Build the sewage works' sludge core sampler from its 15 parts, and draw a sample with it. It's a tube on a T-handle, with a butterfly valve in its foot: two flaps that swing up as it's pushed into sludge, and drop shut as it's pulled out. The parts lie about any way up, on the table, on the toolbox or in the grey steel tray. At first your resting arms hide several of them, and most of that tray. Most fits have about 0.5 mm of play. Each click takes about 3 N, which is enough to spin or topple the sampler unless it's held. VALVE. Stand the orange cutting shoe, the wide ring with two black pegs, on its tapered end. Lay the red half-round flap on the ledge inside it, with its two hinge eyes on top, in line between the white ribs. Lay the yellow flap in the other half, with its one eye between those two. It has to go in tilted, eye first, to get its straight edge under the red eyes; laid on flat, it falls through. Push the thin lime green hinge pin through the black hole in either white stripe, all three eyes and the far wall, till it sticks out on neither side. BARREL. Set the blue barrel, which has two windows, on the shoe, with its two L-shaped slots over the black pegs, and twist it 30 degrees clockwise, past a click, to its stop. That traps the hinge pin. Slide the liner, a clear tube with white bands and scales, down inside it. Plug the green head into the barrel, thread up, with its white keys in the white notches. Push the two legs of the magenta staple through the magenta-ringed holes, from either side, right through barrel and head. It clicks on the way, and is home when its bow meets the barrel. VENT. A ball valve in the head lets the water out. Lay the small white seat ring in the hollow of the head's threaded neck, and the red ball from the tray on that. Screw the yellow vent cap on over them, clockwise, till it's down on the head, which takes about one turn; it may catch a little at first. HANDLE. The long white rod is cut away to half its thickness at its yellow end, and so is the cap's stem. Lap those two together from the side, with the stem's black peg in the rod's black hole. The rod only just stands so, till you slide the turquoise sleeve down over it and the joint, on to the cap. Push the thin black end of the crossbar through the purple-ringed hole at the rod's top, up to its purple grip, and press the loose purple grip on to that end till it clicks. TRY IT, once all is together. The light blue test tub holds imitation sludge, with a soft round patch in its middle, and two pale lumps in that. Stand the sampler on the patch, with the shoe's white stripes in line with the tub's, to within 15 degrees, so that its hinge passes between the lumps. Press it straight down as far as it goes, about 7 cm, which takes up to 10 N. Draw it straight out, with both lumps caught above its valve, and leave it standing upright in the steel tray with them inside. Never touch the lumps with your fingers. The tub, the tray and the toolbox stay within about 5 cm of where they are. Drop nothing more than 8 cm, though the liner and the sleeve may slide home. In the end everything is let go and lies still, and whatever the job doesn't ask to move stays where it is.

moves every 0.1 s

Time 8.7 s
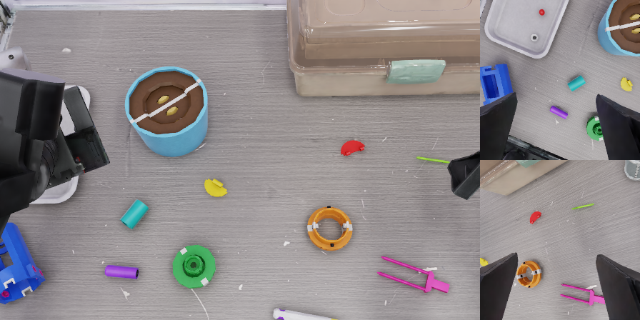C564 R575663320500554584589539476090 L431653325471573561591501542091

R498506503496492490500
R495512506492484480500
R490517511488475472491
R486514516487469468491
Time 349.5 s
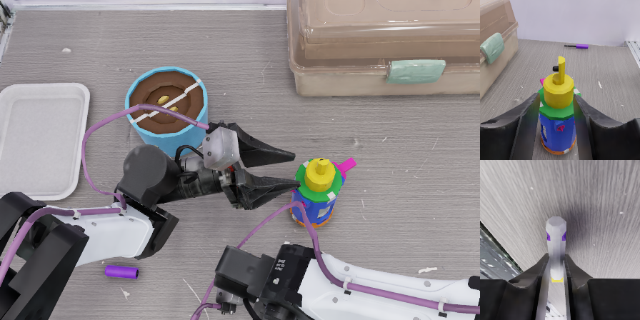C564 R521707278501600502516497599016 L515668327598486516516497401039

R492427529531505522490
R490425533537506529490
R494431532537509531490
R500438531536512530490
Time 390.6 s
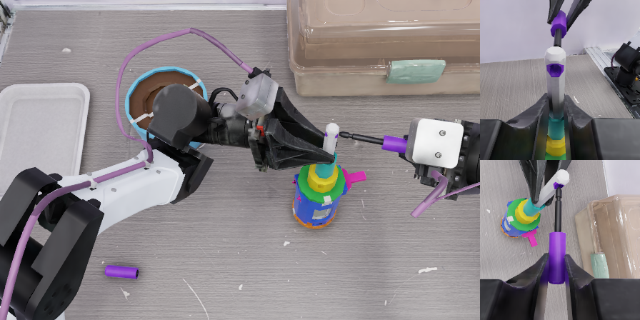C564 R544642320424548544517450585018 L527653326597486481481495402016

R493500503
R493500504
R493500505
R491501505500501500490
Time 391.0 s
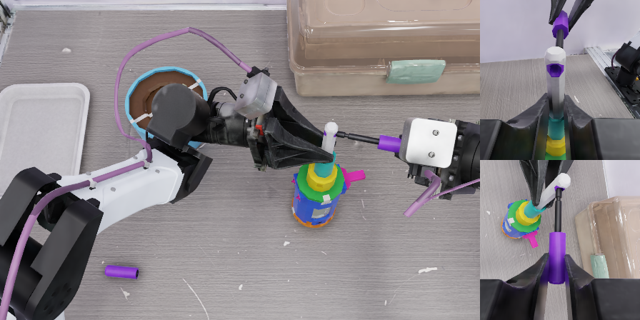C564 R543642320425548544517449585018 L527653327597486482481495402016

R490501505 L502500498
R490501505 L502500499
R489500505
R488500505
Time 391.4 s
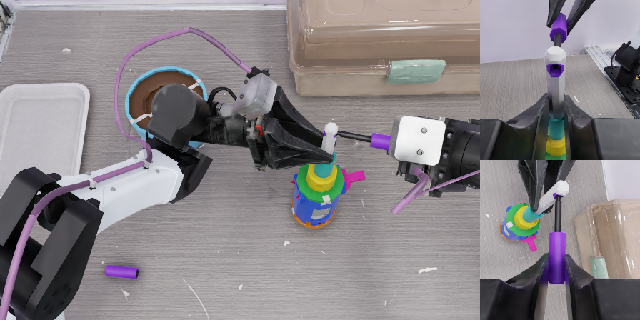C564 R540642321425549544517449584018 L527653326597486481480496402016

R486500506
R485500506
R485500506
R485500506
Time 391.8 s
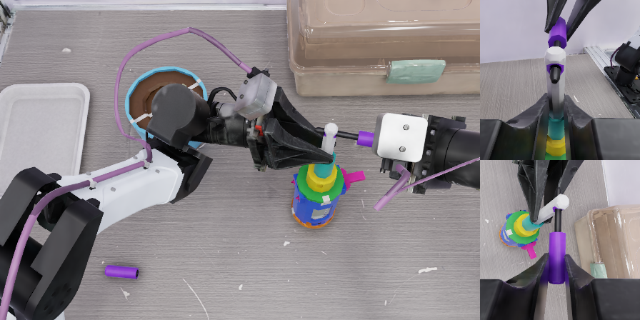C564 R536642322424549544517449585018 L527653326597486481480496402016

R485500505
R486500505
R487500504
R489501503
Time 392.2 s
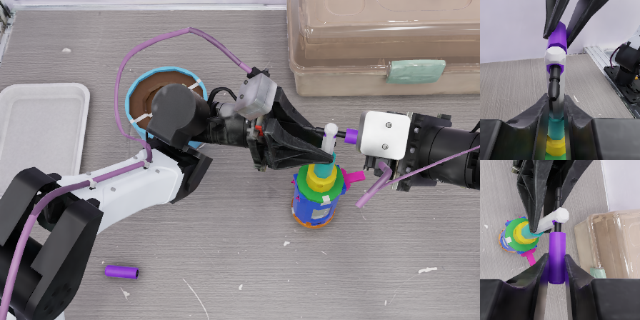C564 R533642323425548544517449584018 L527653326597486481480496402016

R490501502499500500490
R492501502
R494501502
R496501501
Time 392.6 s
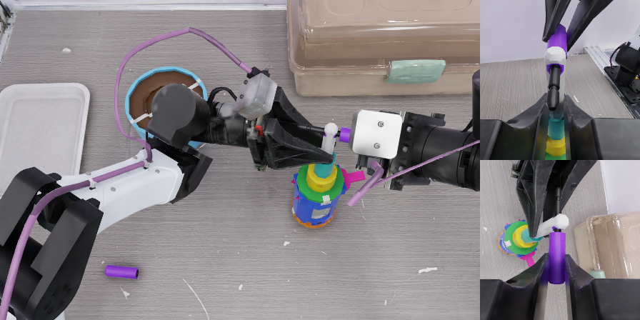C564 R532643323425548545517449584018 L527653326597486481480496402016

R497501501
R497501501
R497501501
R497501500
R498500500
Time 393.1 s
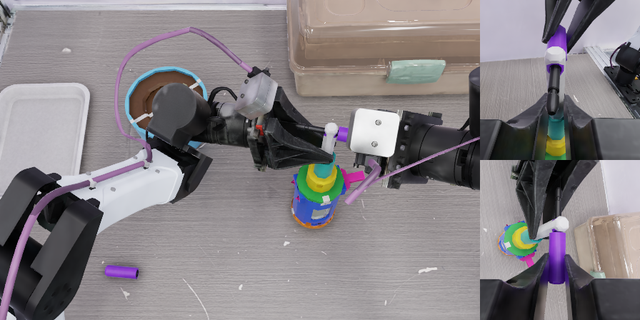C564 R531643324424548544517449584018 L527654326597487481481495402016

hold
hold
hold
R500500498
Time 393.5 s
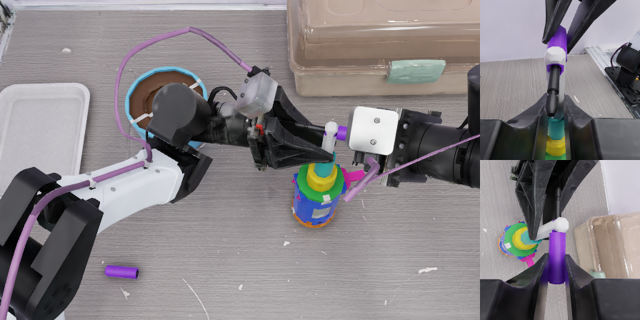C564 R531643324425548544517449584018 L527653327597486482481495402016

R500500498
R500500498
R500500498
R500500498
R500500498
R500501498
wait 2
L499500499500500500529
L499500499500500500529
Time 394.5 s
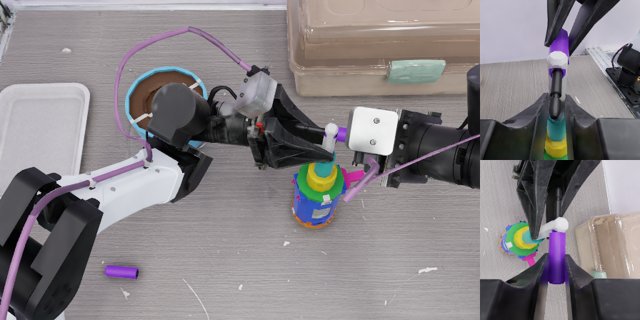C564 R531643323425549544517450585018 L527651328597484483483498402030

L499502499499500501525
R501498502 L499517494494503505500
R501498502 L500528494491504508500
R501498502 L500531494490504508500
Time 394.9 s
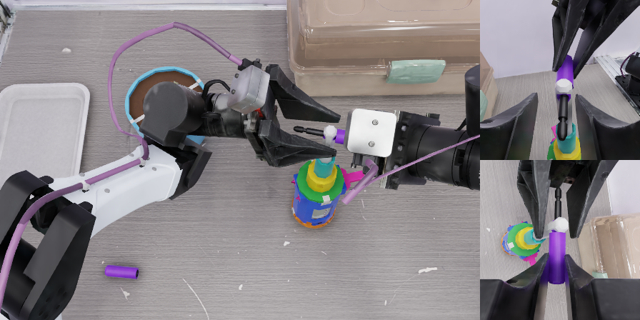C564 R530643323425549543516450585018 L527645328597480484485505401044

R501498502 L500531495490504508500
R501498501 L489528495492505507500
R501498501 L479521496495506505500
R501498501 L472517501494503504500
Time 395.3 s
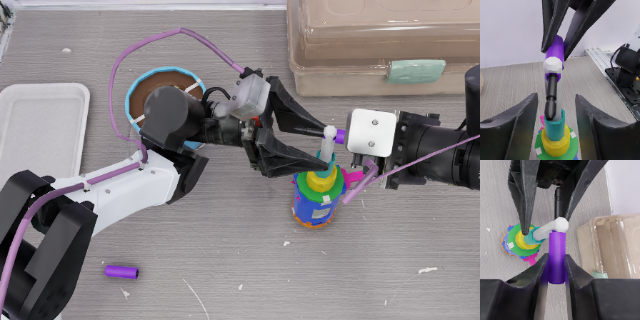C564 R530643323425549543516450585018 L524651326597485481481498402044

R501498501 L468513508494500502500
R501499501 L470516507483494504500
R501498501 L474519502473490505500
L472523494462486507500
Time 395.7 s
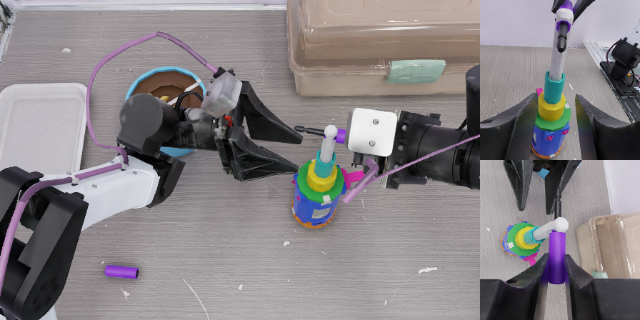C564 R531643323425549543516450585018 L515660327599489488486480403044

L469516492457481507500
L464512493456478507500
L463514494455476508500
L463522494453475508500
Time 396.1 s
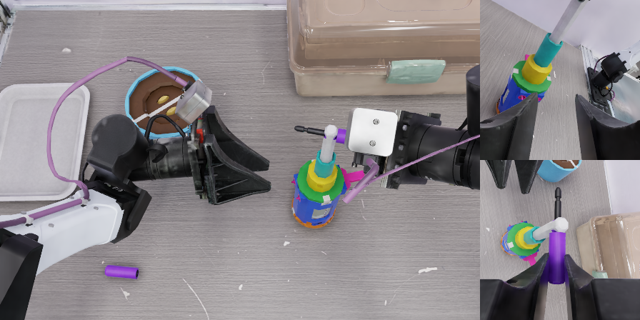C564 R531643323425549543517450585018 L504665323599498510507443418044

L463528491451475509500
L462531489451474509500
L461531488452474509500
L460531486453473510500
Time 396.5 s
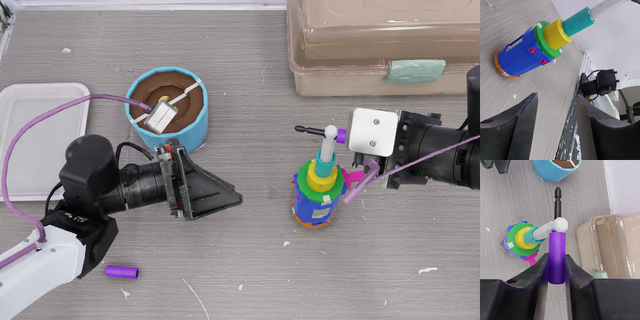C564 R531643323425549543517450585018 L492672319593517531531417453044

L460533484452473510500
L460534481452473510500
L460535479453472510500
L460536477453472510500
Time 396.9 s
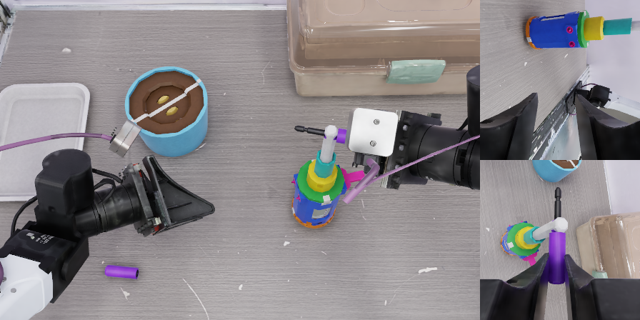C564 R531643323425549543517450585018 L480678315581541543546411498044

L460535476454472510500
L460533477455471509500
L460528478457471509500
L460522480459471510500
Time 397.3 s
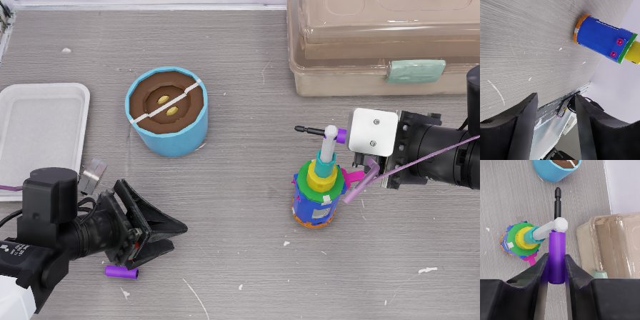C564 R531643323425549543517450585018 L468689308563567539550426546044

L461515483462471510500
L461513484463471510500
L461515483462471510500
L461517482461471511500
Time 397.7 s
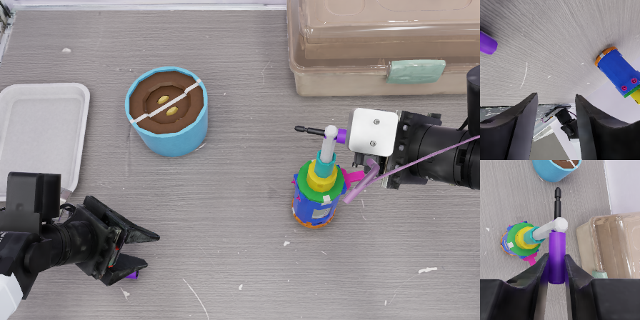C564 R531643323425549543517450585018 L456693303545585527540453579044

L461517481461471511500
L461516484464472511500
L460515488466472511500
L469521492472478508500
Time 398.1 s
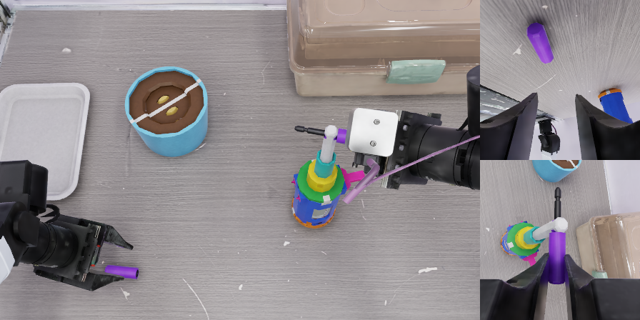C564 R531643323425549543517450585018 L445700299530595506520488597044

L479526495478484505500
L489519497487490503500
L494510499493494502500
L496503500497495501500
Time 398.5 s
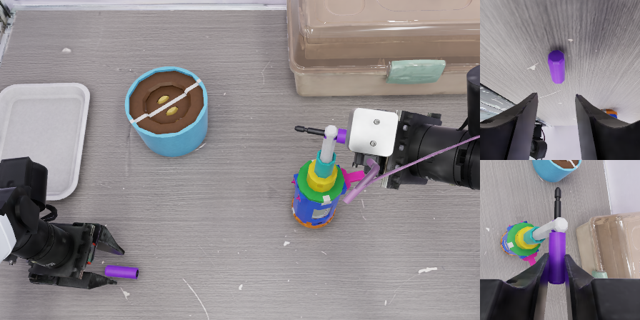C564 R531643323425549543517450585018 L441705298527596495512501599044

L497502501498496501500
L498501501498496501500
L498501500498497500500
L498501500498497500500
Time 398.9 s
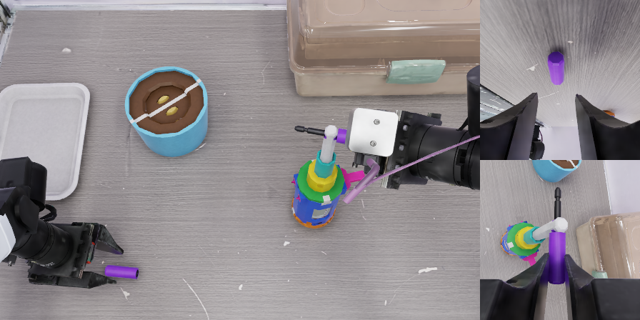C564 R531643323425549543517450585018 L441705299527596496510502599044

hold
hold
hold
hold
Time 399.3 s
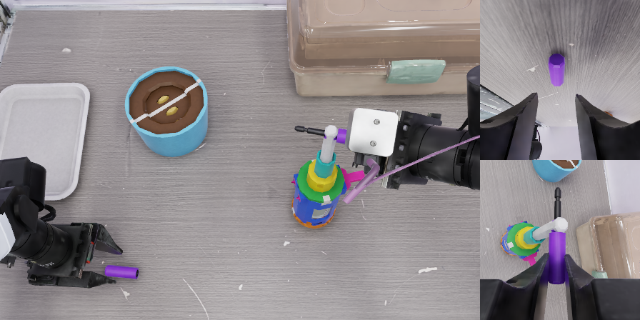C564 R531643323425549543517450585018 L441705299527596495508503600044

hold
L501506504502500500500
L501513507503500501500
L502519506503500501500
L504522503
L504520501
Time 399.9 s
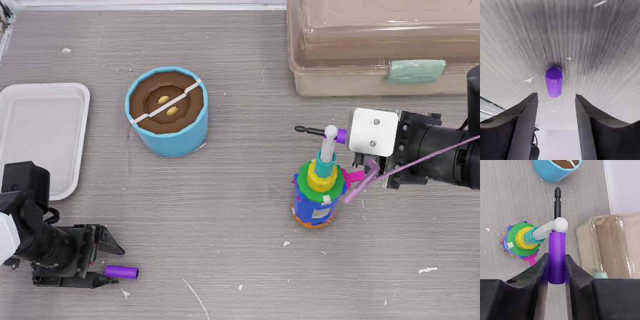C564 R531643323425549543517450585018 L440710299526596496506503600044

L504516500501501500500
L504513500
L504511500
L504509499
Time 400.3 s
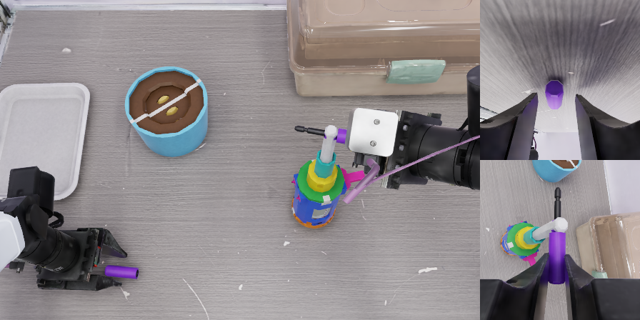C564 R531643323425549543517450585018 L441713299526596496506503600044

L504507499
L504506498500502500500
L504505497
L504504497
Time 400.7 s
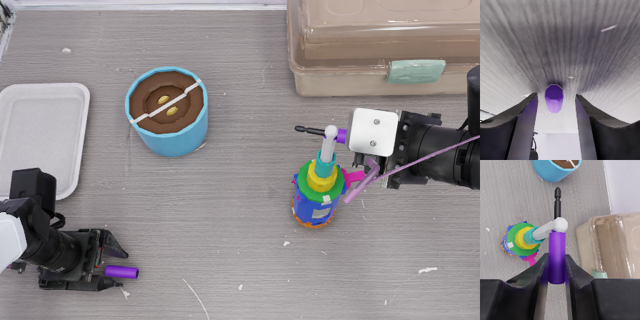C564 R531643323425549543517450585018 L441714299526596496506503600044

L504504497
L504503497
L504503497
L504503497
L503502498
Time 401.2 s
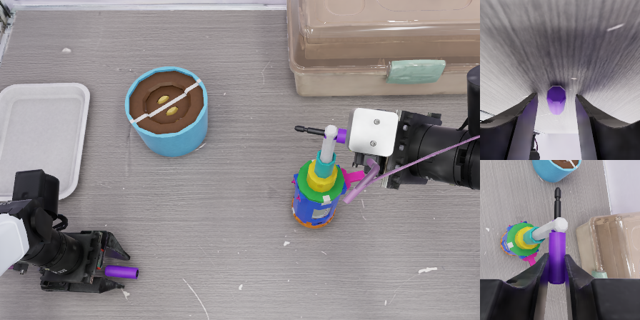C564 R531643323425549543517450585018 L442715298526596495507503600044

hold
hold
L500500500500500500465
L500500500500500500465
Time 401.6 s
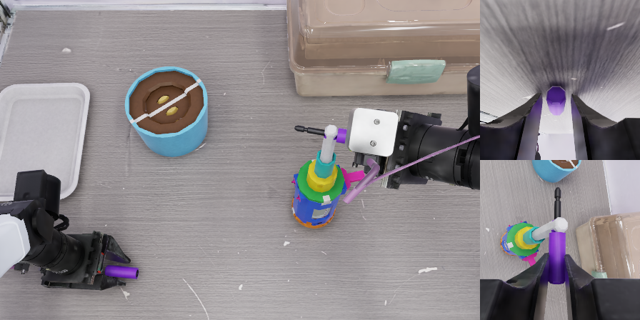C564 R531643323425549544517450585018 L442715298526596495508503600026

L500500500500500500475
L500500500500500500491
L500500500500500500491
L500500500500500500491
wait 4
L501487496499501500490
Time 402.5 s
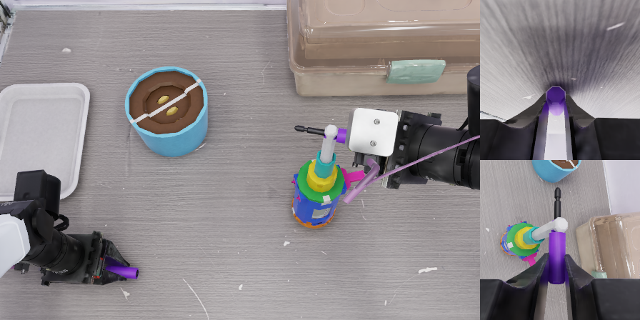C564 R531643323425549544517450585018 L442715298526596495508503600018

L501475493498501501490
L509459507510507505490
L517446525523512508490
L528439540535516508490
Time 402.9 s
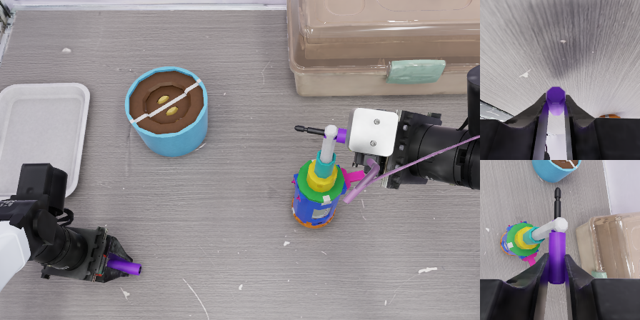C564 R531643323425549544517450585018 L446706300522597505518491598018

L533438546541516506490
L536437547543513503490
L539433552547510499490
L542423557552507494490
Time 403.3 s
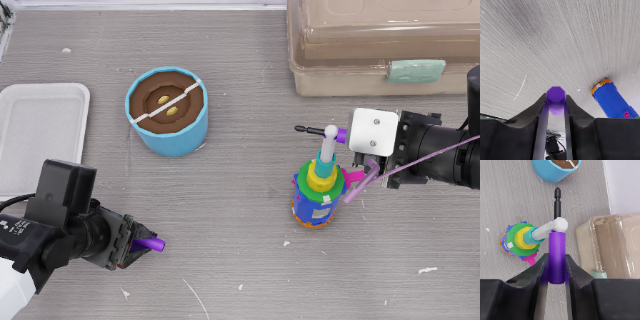C564 R531643323425549544517450585018 L458691309525590535535458583018

L545414560555505489490
L546408558556502484490
L546405555556501480490
L544404548554499475490
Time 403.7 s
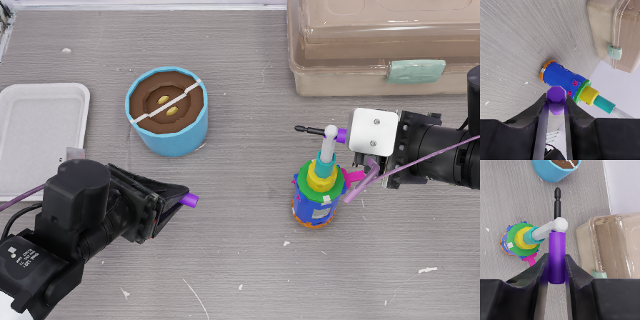C564 R531643323425549544517450585018 L473672321539561569532421552018

L542400544554498471490
L539398540552497468490
L536398536550496466490
L536413531542495469490
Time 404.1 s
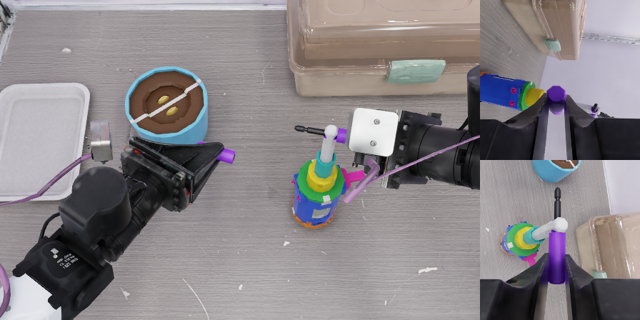C564 R531643323425549544517450585018 L488656332549523584512403520018

L536426526536495471490
L538448512524498480490
L538463502515500488490
L522460498512500491490
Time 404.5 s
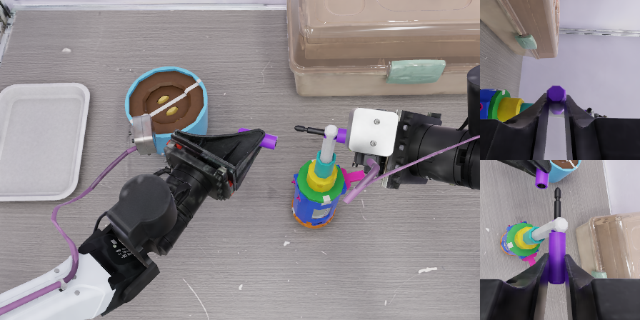C564 R531643323425549544517450585018 L502655334552508585502400508018

L510454501512498491490
L499457506511497491490
L497461506510497492490
L497463506510497492490
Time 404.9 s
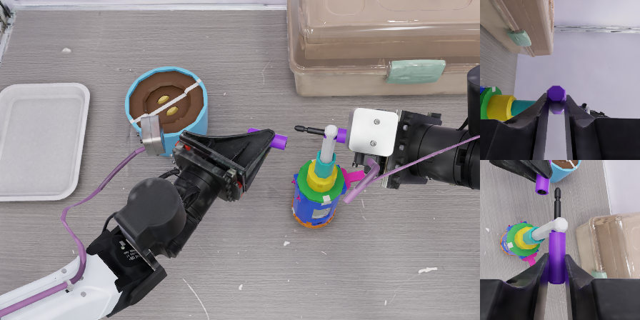C564 R531643323425549544517450585018 L504652334552506585500400506018

L497463506510498493490
L498466504509498493490
L498476502506499496490
L499489500504500498490
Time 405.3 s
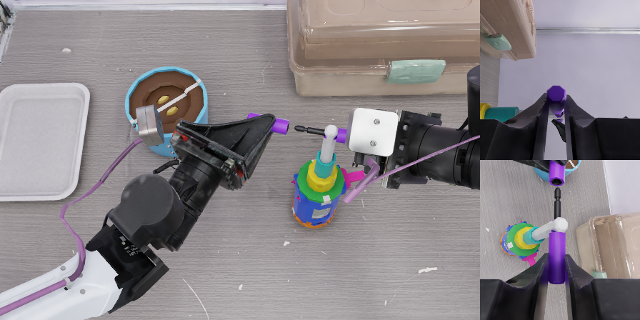C564 R531643323425549544517450585018 L504644335551496586494400499018

L499497499
hold
L499502500
L499504500
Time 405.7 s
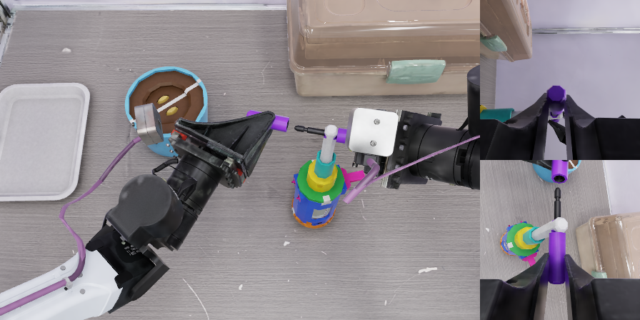C564 R531643323425549544517450585018 L504642335551494586493400498018

L499504500
L499504500
L500503499
L500503499
L501503499
L501503499
L502503499499500500490
L504502499500499500490
L507503498
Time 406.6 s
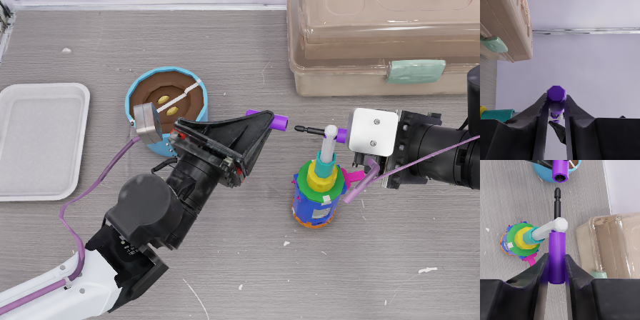C564 R531643323425549544517450585018 L503642336550494586493400497018

L509505498
L508505499
L507505499
L504504500
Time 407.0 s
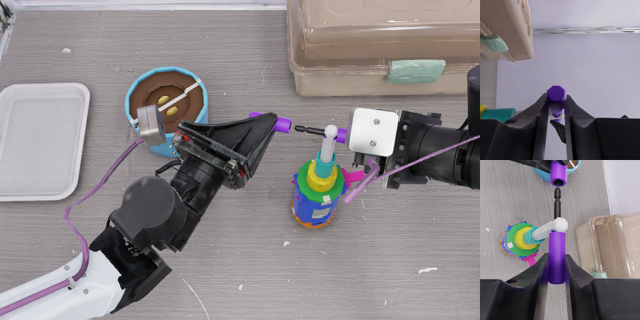C564 R531643323425549544517450585018 L504643335550494586493400497018

L503503501
L504503500
L504503500
L503503500
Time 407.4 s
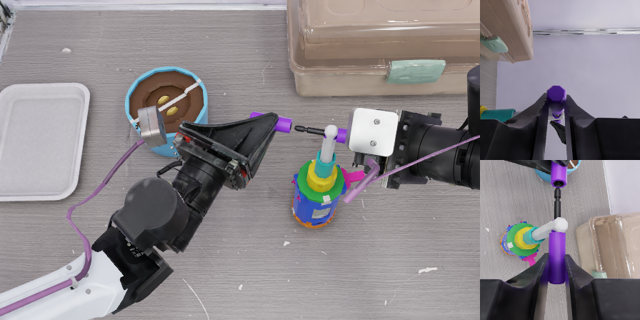C564 R531643323425549544517450585018 L505643335550494587493400497018

L502502501
hold
hold
hold
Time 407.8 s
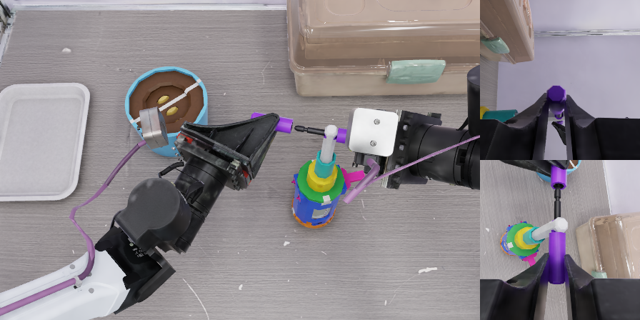C564 R531643323425549544517450585018 L505644335549494587493400497018

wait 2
L502499499
L503499499
L505498498
L506498499
L507497499
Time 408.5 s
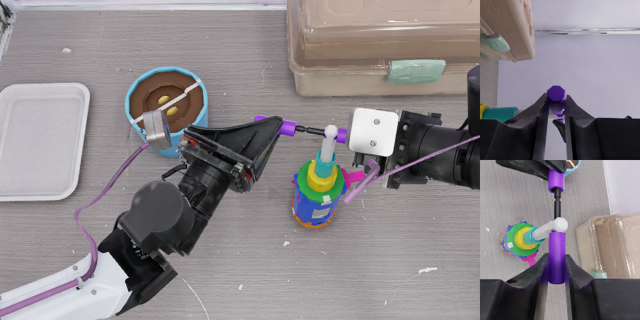C564 R531643323425549544517450585018 L506644335549495587493400497018

L508496500
L510496499
L512498498
L512499498
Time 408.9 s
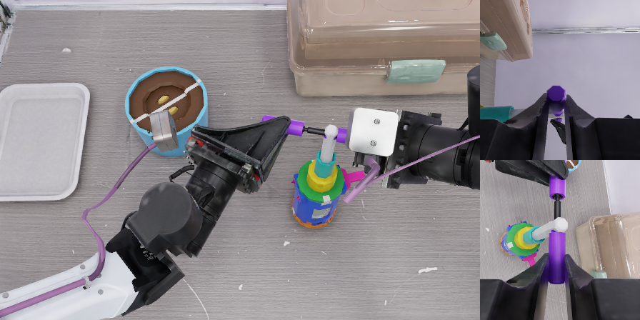C564 R531643323425549544517450585018 L509643334549494587493400497018

L512499498
L509499499
L506500500
L503500500
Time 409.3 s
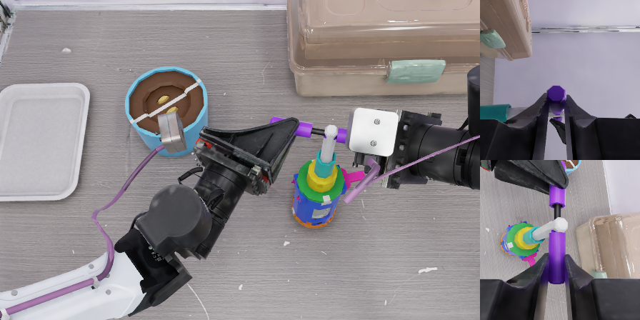C564 R531643323425549544517450585018 L511643333549494587493400497018

L502500500
hold
hold
hold
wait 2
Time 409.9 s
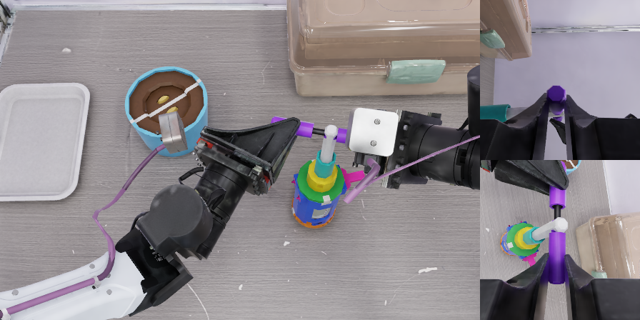C564 R531643323424549544517450585018 L512643333549493587493400496018

hold
hold
R499500500 L502500500
R498499500500499501490 L503499499501500500490
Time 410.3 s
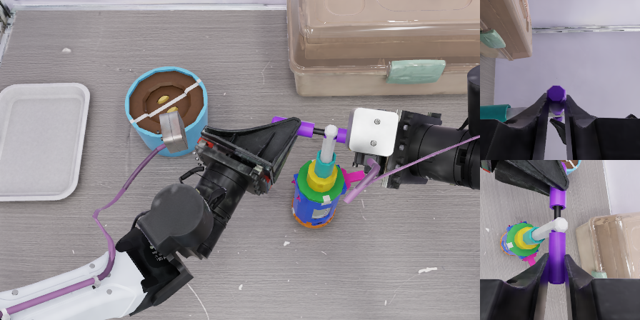C564 R531643323424549544517450585018 L512643333549494587493400497018

R498499500 L505500498501501500490
R497499500 L507501497
R496498500500498502490 L508500496500502500490
R496498499500498502490 L508500495501503500490
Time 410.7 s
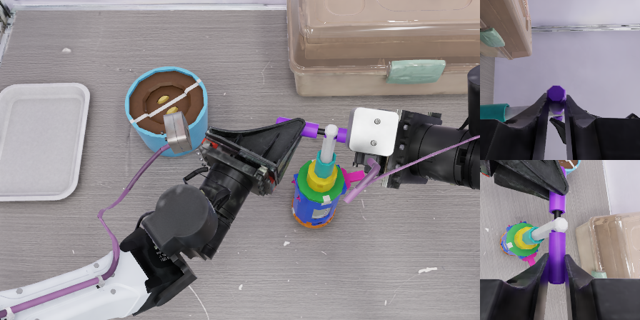C564 R531643323425549544517450585018 L513643333549494587493400497018

R495498499501497502490 L508500495501503500490
R494497499501497502490 L509501494501504500490
R494497499501497503490 L510500494501504500490
R493496499501497503490 L510500493501504500490
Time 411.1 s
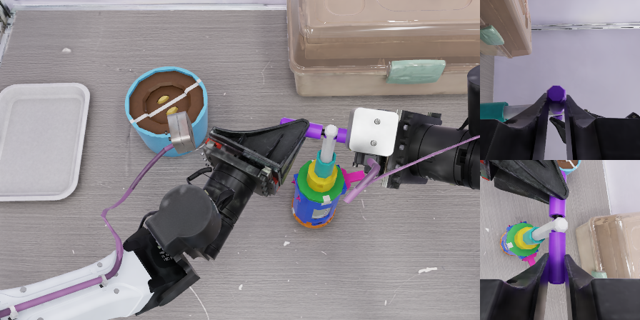C564 R531643323424549544517450585018 L515643333550494586493400497018

R493496499501496503490 L510500493501505500490
R493496499501496503490 L511501492500505500490
R493496499501496503490 L510501492501505500490
R493496499501496503490 L510501492501505500490
